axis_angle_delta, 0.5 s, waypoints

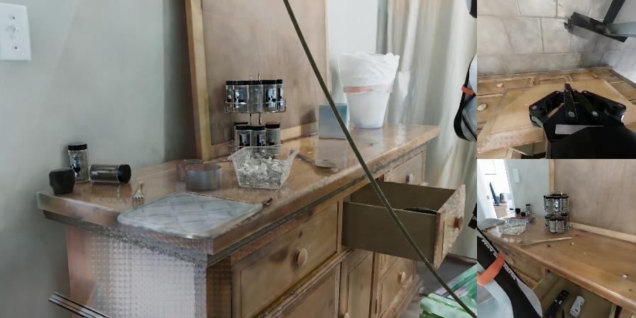R 275 -457 107, 26 20 -94, -24 96 14, 0. Camera -231 906 547, 74 -65 -19, -66 -75 0

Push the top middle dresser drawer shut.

position: 4.1 1.0 0.1; rotation: 0.27 -0.95 -0.11 2.6; gripper: 0.0
